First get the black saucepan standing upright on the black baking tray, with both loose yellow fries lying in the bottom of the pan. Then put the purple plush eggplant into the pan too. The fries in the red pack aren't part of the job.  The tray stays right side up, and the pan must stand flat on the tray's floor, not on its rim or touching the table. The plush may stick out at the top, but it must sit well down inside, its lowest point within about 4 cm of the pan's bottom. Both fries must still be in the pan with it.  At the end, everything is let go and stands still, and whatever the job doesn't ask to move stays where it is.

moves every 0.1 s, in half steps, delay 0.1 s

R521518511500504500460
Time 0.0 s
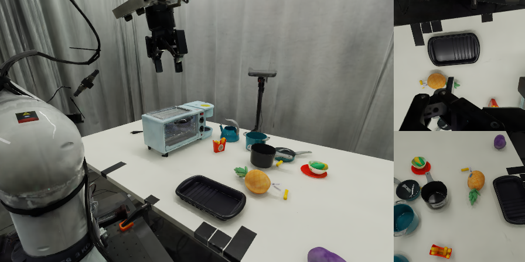C521 R481514396509600502429505571088e406455298

R539534521500510500460
R574564539501520502460
R603586551499530503465
R628602562498540504475
R638610567496548505485
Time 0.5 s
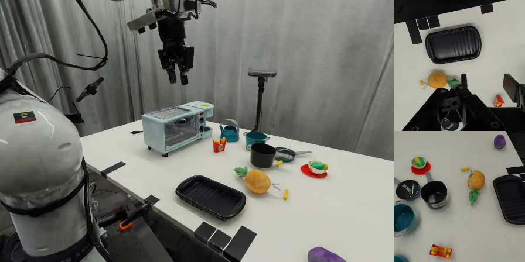C521 R492524402508600503438503578044e413452306

R644610573495554503495
R646606579495556503500
R646602583498560504500
R646600586499562506500
R648600587499564506500
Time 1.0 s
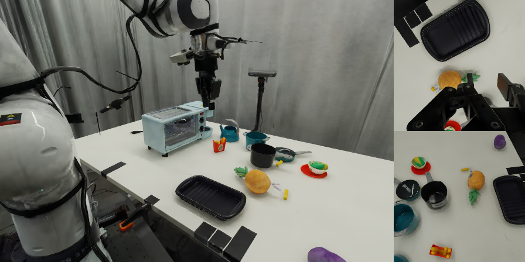C521 R516546414506600500468502595040e435448327

R649602588499566506500
R649604588500566504500
R650606590500566504500
R651608587502564503500
R653610586502562503500
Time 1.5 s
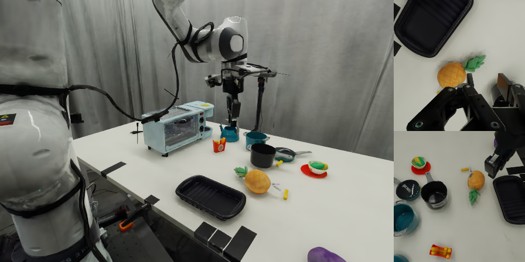C521 R539566427502600499508501600040e463457345

R653612584502556503500
R652616585501552502500
R640614580500544500500
R628612576499538498500
R596592560499526498500
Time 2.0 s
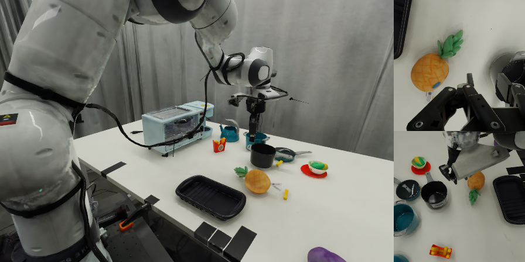C521 R563587439499600501538499592040e483475358

R572572544497518499500
R546540528496510498500
R531514516496506498500
R519496507494504499500
R513488502494504499500
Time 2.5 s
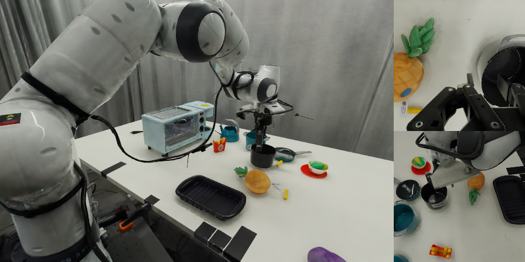C521 R571598445499600502544498590040e491488364

R511488498494504499500
R508492495494504499500
R507496496
R503500498
hold
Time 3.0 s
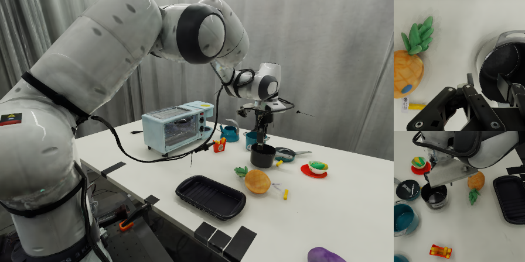C521 R572596445500600500545500589040e491489365

hold
hold
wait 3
R502518499
R505536497
R507554496
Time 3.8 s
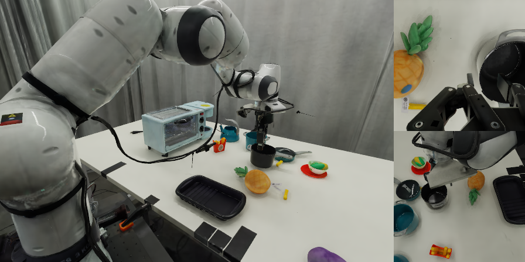C521 R572598445499600499546501589040e492491366

R509564499
R512558504
R511548507
R511532510
R509522511
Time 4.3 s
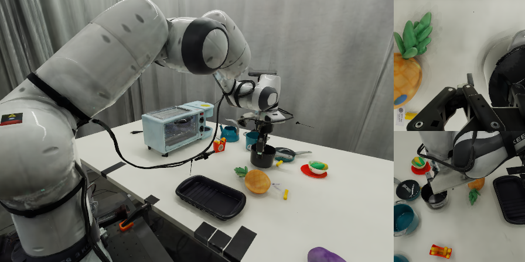C521 R572608443498600498546502589040e493495367

R508512509
R508506509
R507502507
R507502507
R507502507502498496460
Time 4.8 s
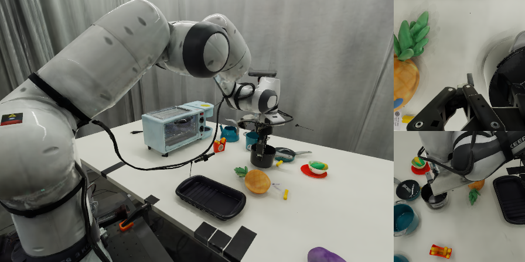C521 R572609444498600498546502589040e494496367

R507504507502498496460
R506504506503498498463
R504504502503498498473
R503502501502498499483
R499500498500498500493
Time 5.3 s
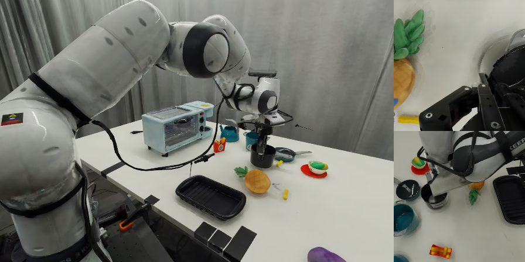C521 R573609445500600500546500589005e494496367

R498502497501498502495
R497502495501498502495
R497502495499498503495
R497502495
R495502496
R495502496
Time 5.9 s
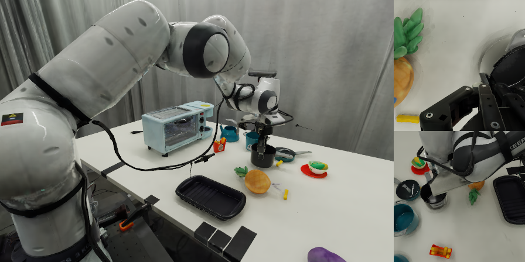C521 R573609445500600500545500589005e494496367

R495502496
R495502496
R496502498
R496502498
R496502498
R496502498
R493470497
R493440497
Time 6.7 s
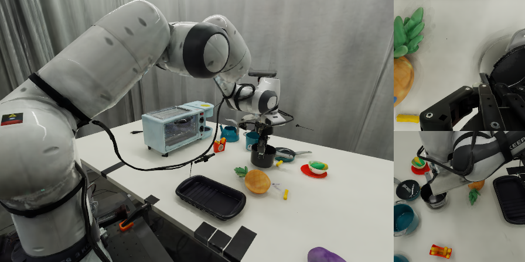C521 R573609444500600500545500589005e493495367

R479394485
R466352476
R441332454
R413328432
R384350405
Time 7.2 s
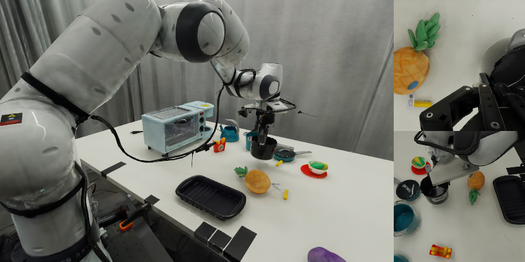C521 R570590440498600499545502589005e488483362

R365372386
R351398371
R348416366504500495495
R347436364506500491495
R347450364508500490495
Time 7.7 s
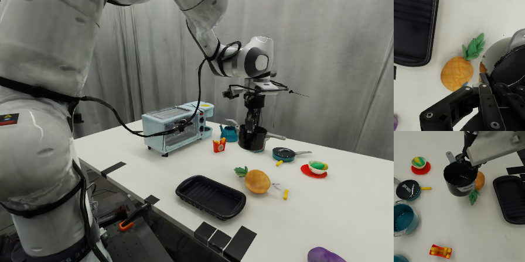C521 R547574421495600497545505589005e469461348

R349466363508500490495
R351478362508500490495
R355496366507500489495
R362510369509502488495
R377540381509502488495
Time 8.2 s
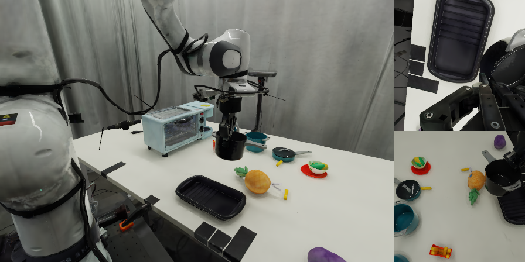C521 R520574397494600496544506590005e448449333

R388564393509502488495
R422586424509500488495
R453600454509500488495
R482584483509500488495
R501566502508500490495
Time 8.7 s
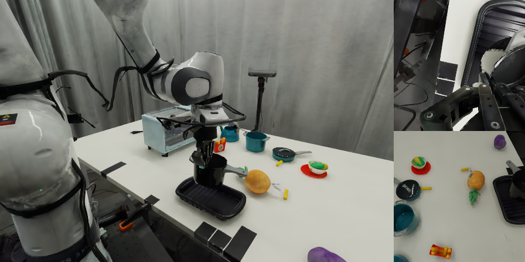C521 R504591381496600497544505590005e439447327

R512536511506502491495
R517514515506502491495
R519500516506502491495
R521490515506502491495
R521488515506502491495
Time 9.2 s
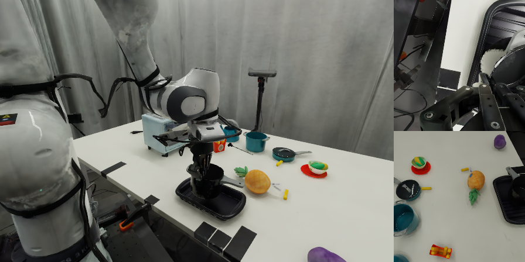C521 R503597381496600497544504590005e443448330

R521488515506502491495
R516490511505502492495
R511492507503502493495
R505494504
R500494500
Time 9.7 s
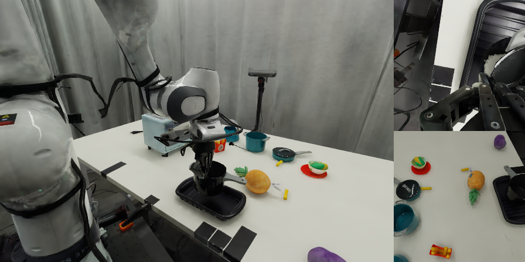C521 R505596383500600500544500590005e443448330

R499496498
R498496497
R498496497
R498498497
R497500495
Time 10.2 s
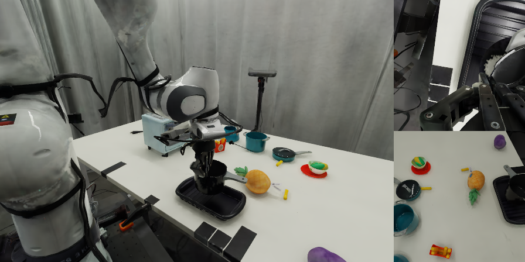C521 R506596383500600501545499589005e443448330

R497500495
R497500495
R498500497
hold
hold
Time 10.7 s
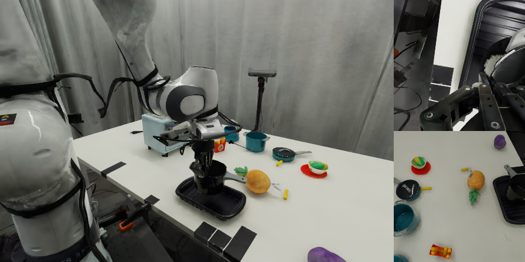C521 R505596383500600500545500589005e443448330

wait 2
R503518501
R507536503
R508552505
R507564507
R505564508
R505558508
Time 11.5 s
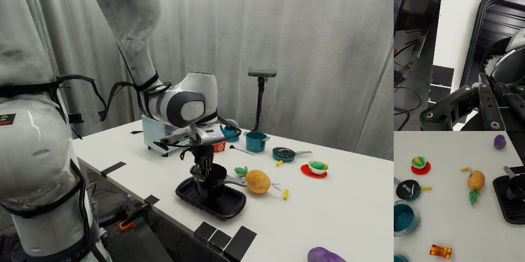C521 R505601382501600500545500589005e447448332

R506546510
R509536511
R510528513
R512522511
R512518511
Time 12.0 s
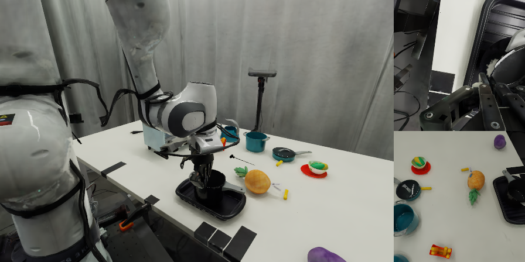C521 R505606382501600500545500589005e452450335

R512516511
R512514511501500502529
R512514511501500502529
R511514510501500502528
R508512505501500502518
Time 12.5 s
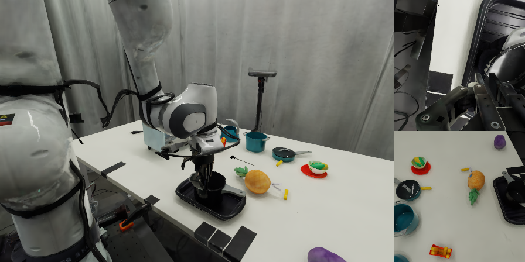C521 R506607383501600500545500589025e453450336

R503480501499500503508
R502446499
R517414504499488503500
R530390507500478504500
R571388519503460508500
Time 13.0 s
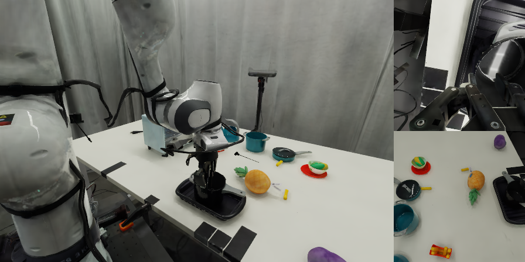C521 R510601385500600500542501591034e453450336

R604398527504446510500
R632424538504432514508
R646450546503424517508
R653480556502414522507
R657502563499408524500
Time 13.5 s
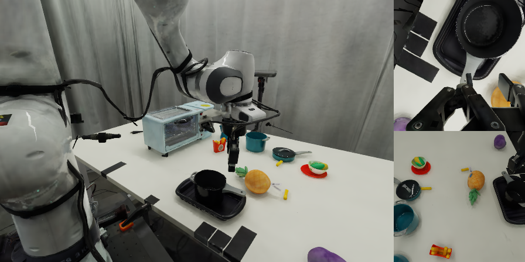C521 R534585390497600499503501600042e458452336

R660518568497404525500
R664528567494404525500
R668538565493404523500
R668546565492406521500
R661564562493412519500
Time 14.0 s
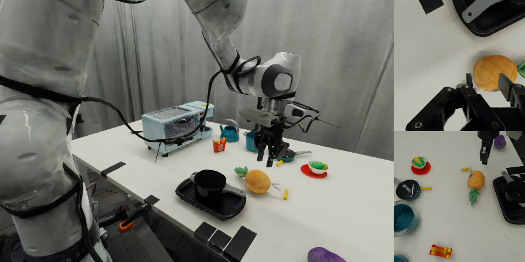C521 R565590397488599490448502585042e482469346

R653578560492420517500
R619592551494434513500
R590596543496448512500
R552576534498464508500
R522550528500476507500
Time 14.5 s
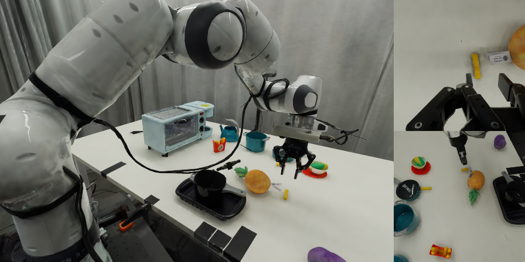C521 R587609401487597480420502561042e500493355

R505516527501484506500
R496490528500488504500
R491476527502490503500
R488474526502492503500
R484476524500492504500
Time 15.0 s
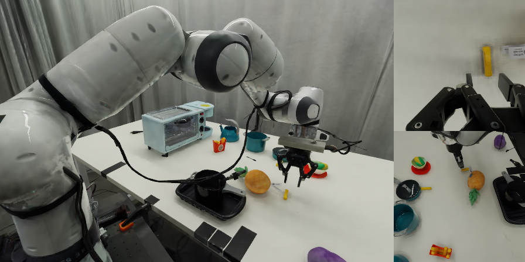C521 R589614401488597480418502558042e503502357

R483478522500492504500
R487480520500494504500
R490486514
R493492507
R496496500
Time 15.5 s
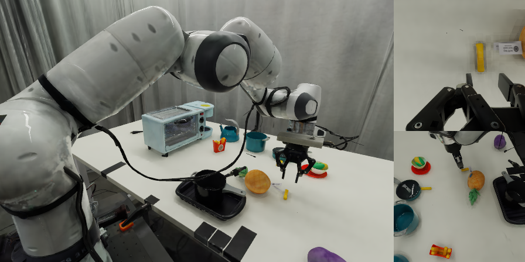C521 R588611405487597479416500555042e503502357

hold
hold
hold
hold
hold
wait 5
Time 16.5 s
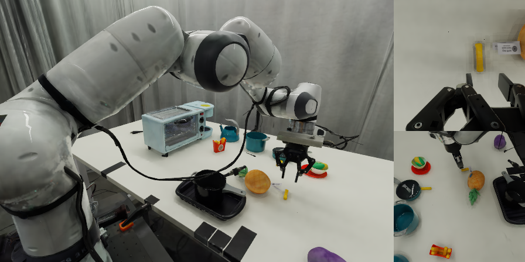C521 R588611404486597480417500555042e503502357

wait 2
R495520496500496500500
R493538493500492500500
R492552491500490500500
R496562490501490497500
R502560492502492496500
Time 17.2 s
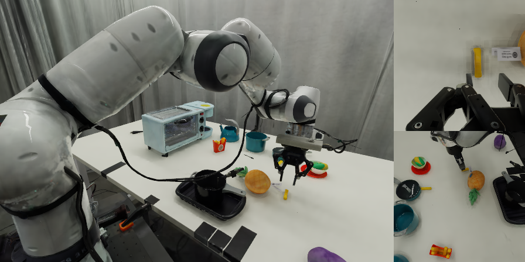C521 R585615403485597479415498552042e503502357

R507556496501494494500
R511544498501496494500
R513536502501496494500
R515526502501498494500
R517522504500498493500
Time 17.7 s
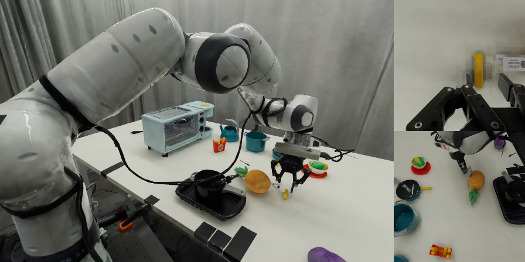C521 R584621401485597479414497551042e503502357

R517518504500498493500
R517518504500498493500
R515518505500498493460
R515518505500498493460
R514516503500498496460
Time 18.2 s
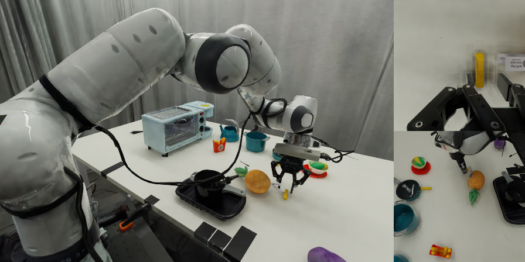C521 R584622402486597479414498551029e503503357

R510512501498498497471
R507506503499500498481
R508502505499500498490
R506502506500502500490
R504502507500502500490
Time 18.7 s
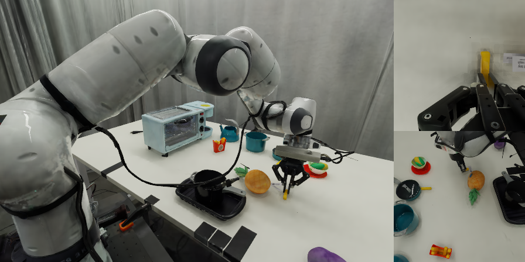C521 R585623401488597479413500550010e504504357

R501502506
R499502503
R497502502
R496502500
R496502500
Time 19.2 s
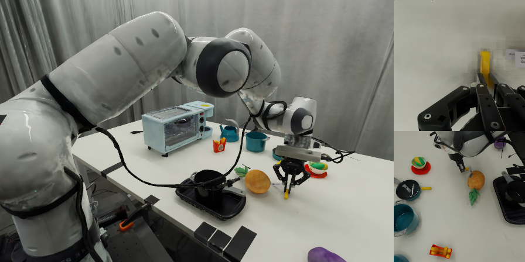C521 R586623402488597479413500550010e504504357

R496502500
R496502500
R496502500
R496502500
R496502500
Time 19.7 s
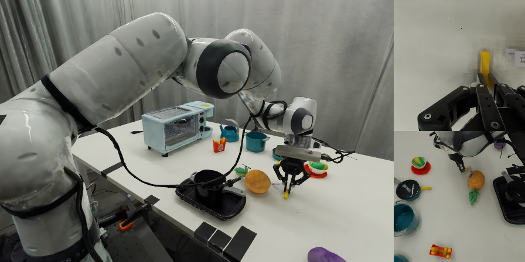C521 R586623402487597479414500550010e504504358

R494502499
R499476506
R502450511
R510402520
R520358525
R519336526
R511330526503500498490
R466352514506504499490
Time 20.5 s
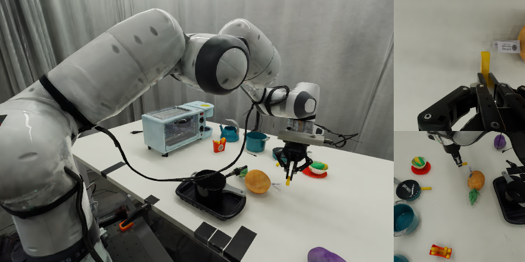C521 R589605407487597478414500551010e502499357

R424374503509508499490
R368406485514512500490
R328424470516516499490
R301444452521520499490
R276462432521522499490
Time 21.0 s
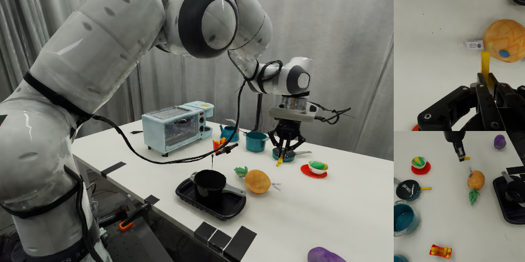C521 R577587413490599488417498556010e492481353

R251494410518524503490
R230528392515524505490
R221554384513524506490
R220564380512524504490
R243566382509522504490
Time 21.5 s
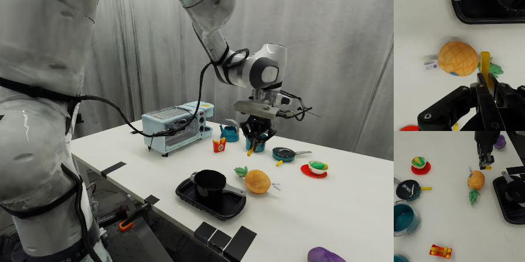C521 R543585410490599504424490565010e472459343

R280556392508520497490
R352534418507516493490
R406518441507512489490
R453502459505508490490
R479492471506506491490
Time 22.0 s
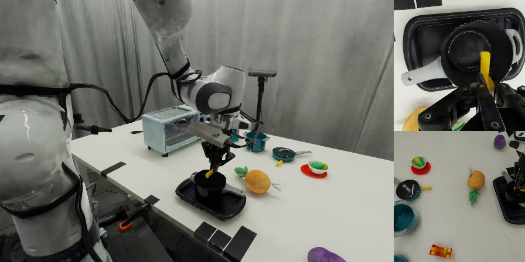C521 R513597399488599506429487569010e458452338

R493484478505506492490
R499480484505506492490
R501480483505504492490
R499480484505504492490
R499482484503504493490
